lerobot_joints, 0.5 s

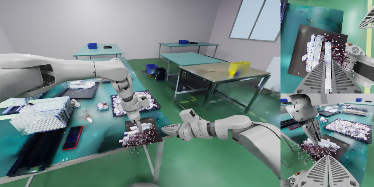R joints -84 -36 7 -136 15 -55 45, 334 -106 106, 51 64 -58, 78 -63 0, 0. L joints -19 34 97 -96 -76 68 -14, 374 29 70, 8 -23 -97, -92 -39 1, 18. Base. Camera -115 26 598, 87 0 -50, 0 -100 0
{"right_j1.pos": -84.4, "right_j2.pos": -36.4, "right_j3.pos": 6.5, "right_j4.pos": -136.4, "right_j5.pos": 14.7, "right_j6.pos": -55.2, "right_j7.pos": 45.5, "right_grip.pos": 0, "left_j1.pos": -19.1, "left_j2.pos": 34.0, "left_j3.pos": 96.7, "left_j4.pos": -96.2, "left_j5.pos": -75.9, "left_j6.pos": 68.0, "left_j7.pos": -13.6, "left_grip.pos": 15, "forward.pos": 0.0, "left.pos": 0.0, "turn_left.pos": 0.0}

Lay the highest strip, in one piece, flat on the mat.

{"right_j1.pos": -84.4, "right_j2.pos": -36.4, "right_j3.pos": 6.5, "right_j4.pos": -136.4, "right_j5.pos": 14.7, "right_j6.pos": -55.2, "right_j7.pos": 45.5, "right_grip.pos": 0, "left_j1.pos": -22.5, "left_j2.pos": 38.6, "left_j3.pos": 99.7, "left_j4.pos": -99.8, "left_j5.pos": -76.1, "left_j6.pos": 65.9, "left_j7.pos": -14.9, "left_grip.pos": 12, "forward.pos": -0.2, "left.pos": 0.0, "turn_left.pos": 0.0}
